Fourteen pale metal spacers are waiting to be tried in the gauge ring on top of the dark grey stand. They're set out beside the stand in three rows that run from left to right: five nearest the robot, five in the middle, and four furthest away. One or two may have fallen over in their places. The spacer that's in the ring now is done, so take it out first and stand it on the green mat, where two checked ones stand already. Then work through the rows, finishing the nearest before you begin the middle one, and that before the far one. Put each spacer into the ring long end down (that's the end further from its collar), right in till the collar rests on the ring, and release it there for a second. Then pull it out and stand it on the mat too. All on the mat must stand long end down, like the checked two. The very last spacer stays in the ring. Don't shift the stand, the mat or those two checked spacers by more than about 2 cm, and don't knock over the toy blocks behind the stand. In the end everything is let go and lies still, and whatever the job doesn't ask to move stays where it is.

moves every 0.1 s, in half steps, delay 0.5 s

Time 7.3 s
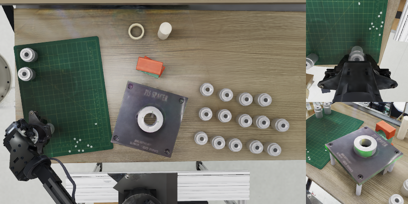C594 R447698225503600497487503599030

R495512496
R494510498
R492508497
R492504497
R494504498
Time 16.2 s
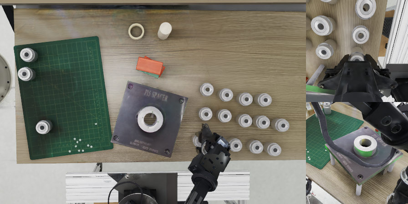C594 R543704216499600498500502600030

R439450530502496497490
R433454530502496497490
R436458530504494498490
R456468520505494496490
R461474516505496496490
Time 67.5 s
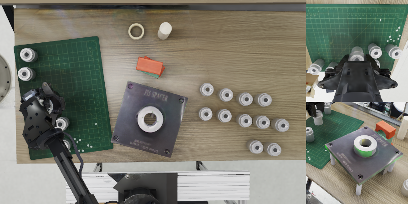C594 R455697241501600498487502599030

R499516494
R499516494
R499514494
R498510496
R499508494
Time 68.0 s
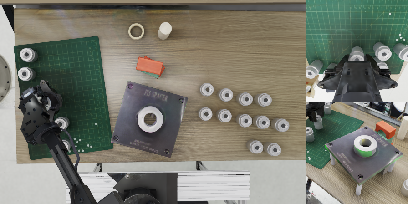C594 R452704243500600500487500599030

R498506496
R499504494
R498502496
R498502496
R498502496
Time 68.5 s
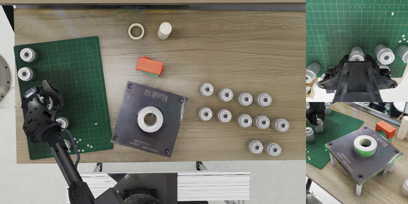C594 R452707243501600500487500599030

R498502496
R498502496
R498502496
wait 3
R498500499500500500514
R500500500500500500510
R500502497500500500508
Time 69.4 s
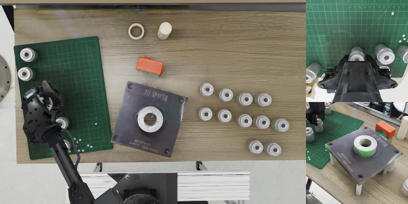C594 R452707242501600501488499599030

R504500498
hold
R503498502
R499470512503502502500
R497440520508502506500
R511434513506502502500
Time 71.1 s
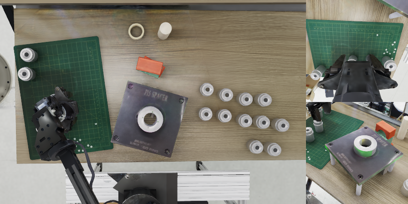C594 R466694239509599507483495598044

R579482481502496487500
R580482482503498485500
R579482481503498485500
R579482481503498485500
R578486478502498487500
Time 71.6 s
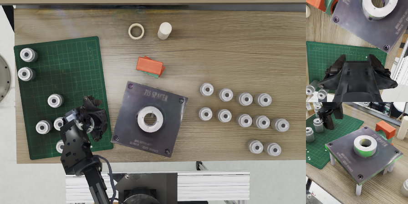C594 R483691235520597510477495597044

R580488479502498487500
R580490479503498485500
R579492481505498486500
R580494479503498485500
R580494479503498485500
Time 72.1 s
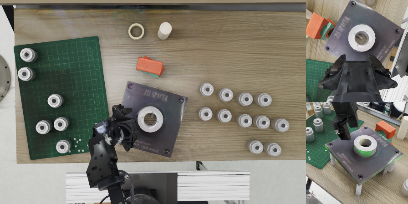C594 R501688231532594513472496596044

R578498478504500488500
R579502476504502491500
R580506475502504494500
R580508475501506496500
R580510472501506498500
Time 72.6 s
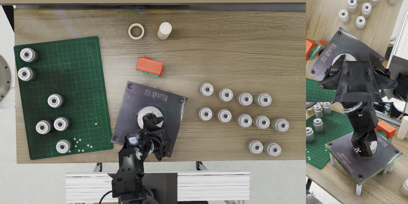C594 R520686226543589516467499594044

R580512469500506500500
R578514468499510502500
R580516469497510500500
R578516471499508502500
R578516471499508502500
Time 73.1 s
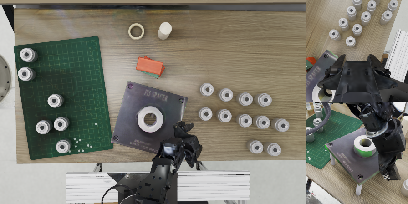C594 R537687222548585520463499593044

R578514471499508502500
R580512472
R577514472
R569512474
R553510479
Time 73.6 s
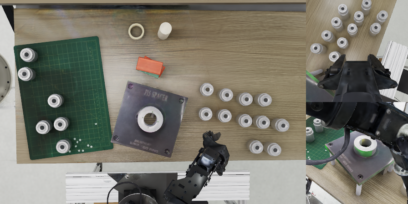C594 R554692216548586519464500593044

R539514484
R531518488
R524520490
R523516492
R518510493
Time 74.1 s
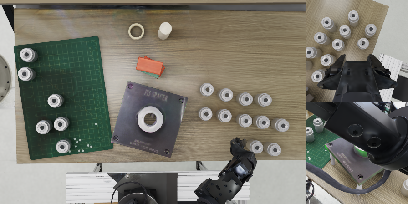C594 R570695211547586518465500594044

R514510495
R508512499
R507514498
R505516496
R505512496
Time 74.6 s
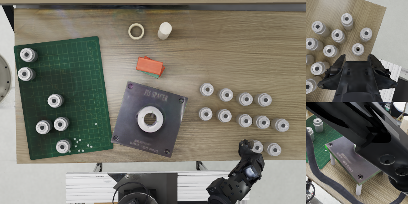C594 R575699210547587517466500594044

R504506495
R505502496
R504500498
R505500496
R505500496
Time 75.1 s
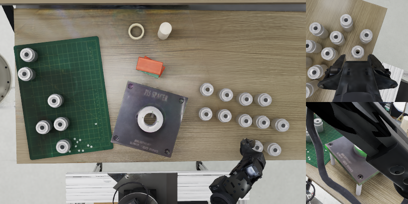C594 R576701210548586518466499594044

R504500498
hold
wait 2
R510508503
R521514505
R522524507500500500500
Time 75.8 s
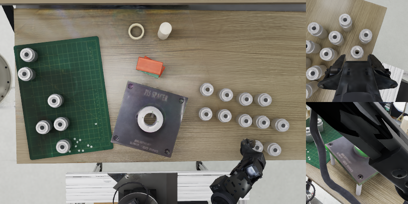C594 R577702210548586518466499594044

R527520510
R517516507
R508512503
R502504501500500500460
R502500501500500497460
R502498501500498497469
R499500502500498500470
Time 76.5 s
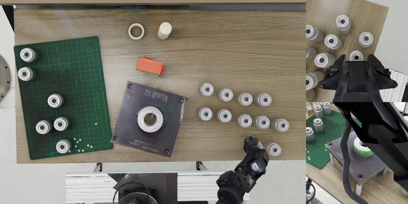C594 R580706211548586518467499594044

R500500503502500501471
R502500501500500500471
R504482505502500497490
R507464510502498494490
R500440510502498494490
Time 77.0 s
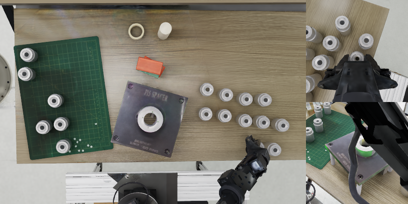C594 R581707211549586517466500594031

R493418510
R471420519506500492490
R452436525506502492490
R434454529502502497490
R429460530502504497490
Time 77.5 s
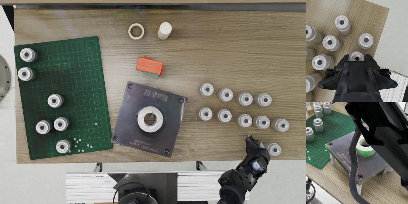C594 R581706211548586517467500594030

R427464529502504497490
R428462531502502497490
R428462531502504497490
R426464530502504497490
R426466530502502497490
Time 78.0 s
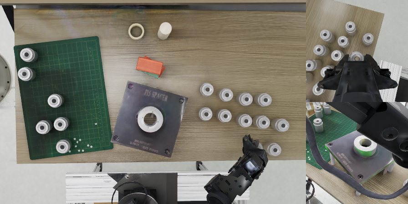C594 R573693214551585515472499596030

R426466527504502498490
R426466527503502500490
R426466527503502500490
R426464530504502498490
R426462530505502496490
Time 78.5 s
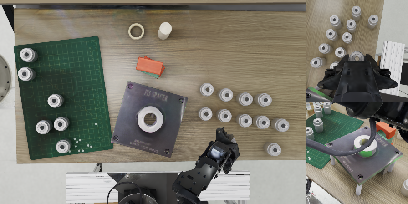C594 R556688218550586509482500598030

R426464527504502498490
R426466527504502498490
R426466527504504498490
R427470526503504500490
R450480521
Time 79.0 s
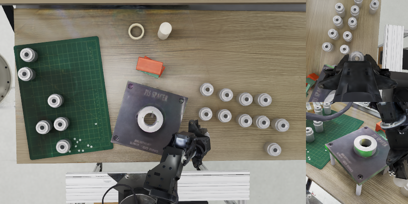C594 R539683222550587504491501600030

R457484515
R457482511502502501490
R458482514
R465486511502500501490
R474496506
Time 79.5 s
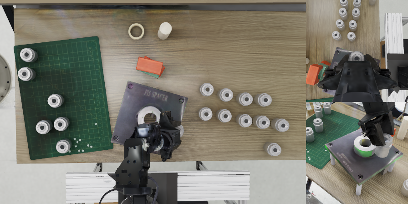C594 R523676227551586502498498600030

R479502505
R482504504
R482506504
R483506503
R489508502
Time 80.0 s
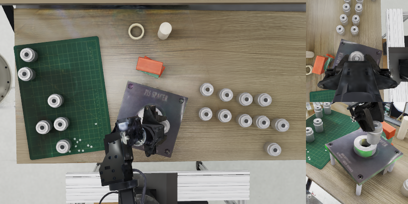C594 R516674230552586502499498600030

R493510500
R496506499
R494502501
R496498499
R496498499
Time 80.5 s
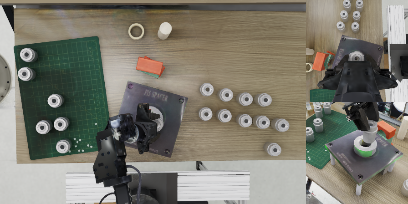C594 R513675231552586502500498600030

R494498501
R496498499
hold
hold
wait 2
R497506500497500500490
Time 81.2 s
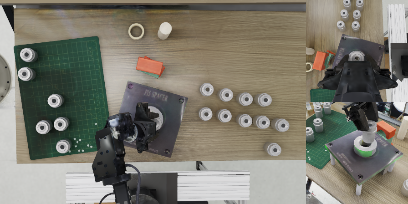C594 R512676231552586502500498600030

R494512498494500501490
R492514497493500500490
R494514498493500500490
R497508498
R498510499
R500512500
R500514500
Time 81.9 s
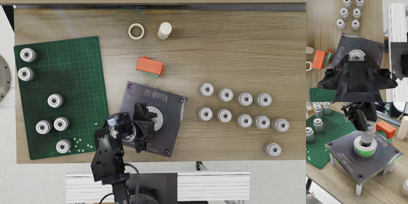C594 R512677231551586501500498600030

R500514500
R501514498
R500516500
R500520500
R502518497
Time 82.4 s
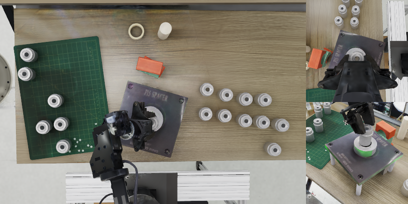C594 R511679231551586499500501600030

R502516497
R502516497
R502516497
R502514497
R502516497
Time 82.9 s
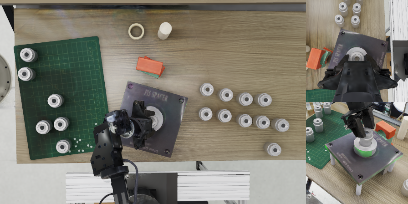C594 R511682232551586501499500600030

R504516498
R504516498
R502510497
R502504497
R502504497
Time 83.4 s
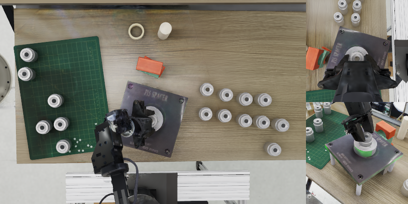C594 R511686232551586501499500600030

R502504497
R502504497
R502504497
R501504498
R502502497
R501502498
hold
R500498500498502499516
R502496501498502499516
R502494501498500499514
R500490503
R498490506501498513500
R501492506502500524500
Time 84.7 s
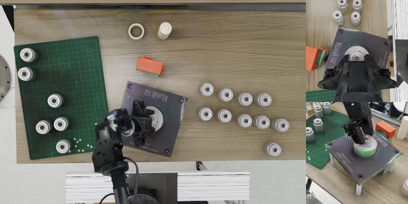C594 R511687232551586501499500600030

R504492505505500531500
R507490508506502532500
R509488509508502530500
R507490508508502530500
R507490508506502529500
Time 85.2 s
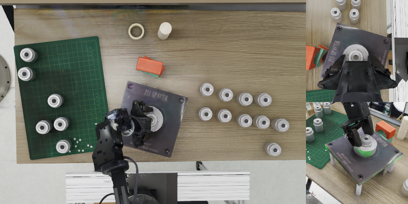C594 R510688231547588498499503600044

R509488509506502529500
R509488509508502530500
R510486510509502529500
R510486510508502516500
R510486507508500503500
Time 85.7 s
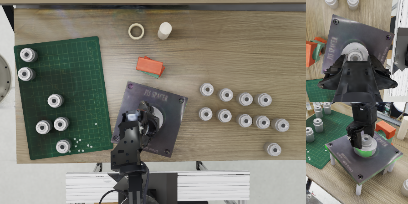C594 R510689231521598498500502600044

R504488508506498499500
R502488507
R502488507
R502488507506498499500
R501492506
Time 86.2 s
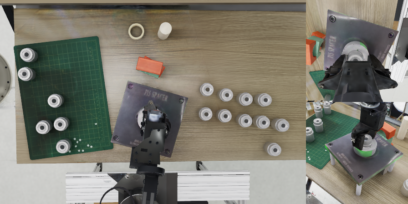C594 R510690231500600499502501600044

R502494504
hold
hold
hold
hold
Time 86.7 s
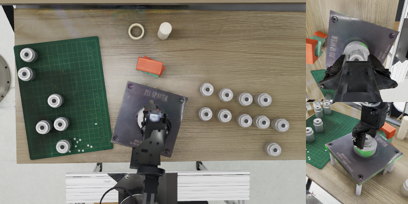C594 R511689232500600500501500600044

R501500498500500500460
R500500500500498500460
R500500500500500500470
R500500500500500500472
R500500500500500500472
R500500500500500500472
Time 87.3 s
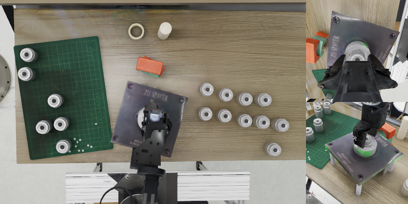C594 R511688232501600501501499600038

R500484500
R498470499501502498490
R500450503
R499440504
R489444509
R477452511
R453480513502498501490
R433504520500494500490
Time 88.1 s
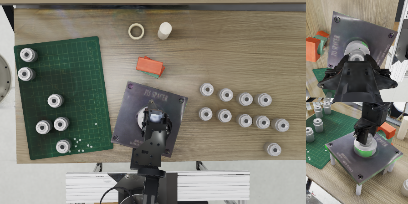C594 R511685232500600501500499600030

R423516523498490499490
R422522525497488500490
R425526525497490500490
R425524525498492499490
R423524523497490498490
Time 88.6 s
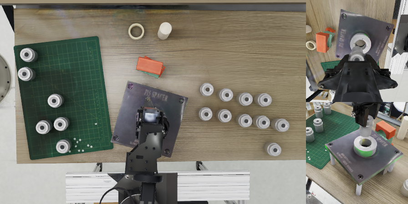C594 R507676234500600503503497600030

R423526523497490498490
R426526523498492499490
R426526523498492499490
R425526522498490499490
R425526522498490499490
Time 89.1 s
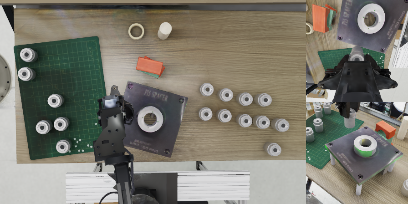C594 R490681240500600501498499600030

R425526522497492498490
R426528520496494499490
R424528519496492499490
R425528517497492498490
R428536517498494499490
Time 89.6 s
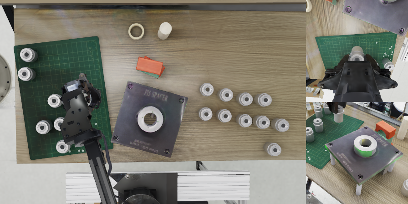C594 R474687246500600499493501600030

R437542511
R458532504
R477534498
R487538498
R491538499
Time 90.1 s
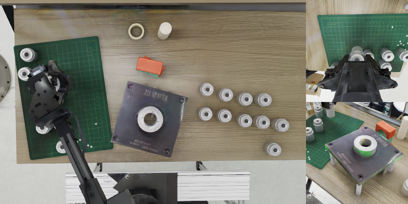C594 R458693253500600500489500599030

R492534494
R493522492
R496518492
R495518494
R495520494
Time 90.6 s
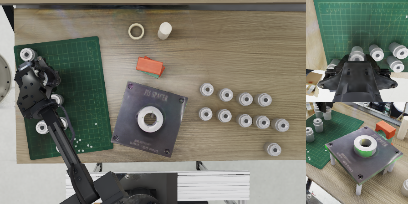C594 R452700256500600500487500599030

R495520494
R495520494
R495520494
R496514492
R496510492
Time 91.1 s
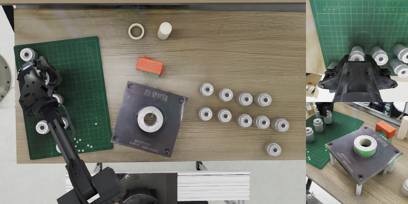C594 R451705256500600500487500599030

R495506494
R495508494
R495508494
R495508494
R495504494
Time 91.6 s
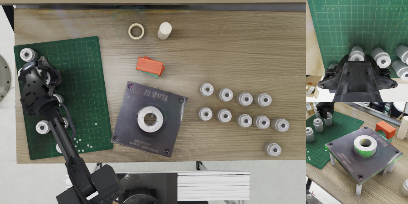C594 R451707256500600500487500599030

R496502495
R495504496
R497502498
hold
R498502496
hold
R498502499498500499514
R498500499500498500510
R498500499500498500508
R504500501
R508500503
R508500503
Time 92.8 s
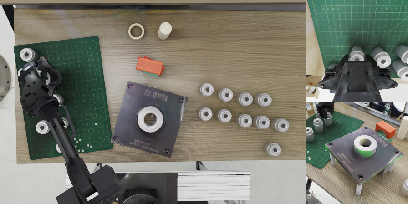C594 R451707256500600501488499599030

R505470514503504502500
R502438521508504506500
R512428514508502506500
R526428509505502506500
R552450506501500508505
R572468506499496512506
R581476507499496512500
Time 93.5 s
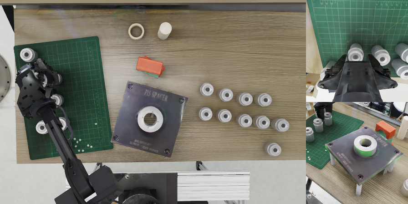C594 R449706255501600500486500599039

R585480505499498512500
R582480503499498512500
R581480505501498513500
R582482503499498512500
R586484501499498512500
